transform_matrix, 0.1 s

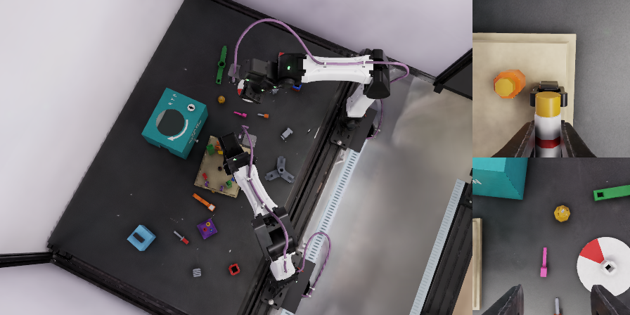R 372 -180 199, 48 6 -87, 14 -99 0, 40. L 292 6 48, 4 -29 -96, -99 -15 1, 14. Camera 192 275 1369, 9 -20 -98, -90 -43 0
right matrix: 0.866 0.140 0.481 0.372 0.125 -0.990 0.064 -0.180 0.485 0.004 -0.874 0.199; gripper: 0.040
left matrix: 0.143 -0.989 0.036 0.292 -0.946 -0.148 -0.289 0.006 0.291 0.007 -0.957 0.048; gripper: 0.014

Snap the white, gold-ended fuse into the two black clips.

right matrix: 0.866 0.141 0.481 0.372 0.126 -0.990 0.064 -0.180 0.485 0.005 -0.875 0.199
left matrix: 0.150 -0.988 0.030 0.291 -0.947 -0.153 -0.282 0.010 0.283 0.014 -0.959 0.052; gripper: 0.000
